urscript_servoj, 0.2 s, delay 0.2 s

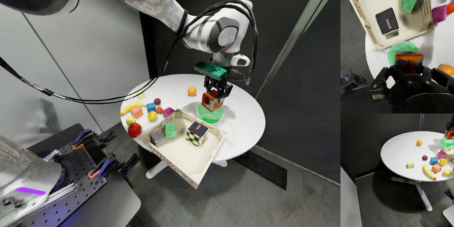R joints -25 50 3 -68 -2 118 -1, 701 -298 158, 0 0 -100, 36 93 0, 69. Camera 204 -440 468, 57 50 -65, 64 -76 -2
servoj([-0.4345, 0.8699, 0.0484, -1.1852, -0.0398, 2.0581, -0.0128])
rq_move(55)

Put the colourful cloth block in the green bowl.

servoj([-0.4350, 0.9086, 0.0465, -1.1625, -0.0419, 2.0927, -0.0141])
rq_move(172)
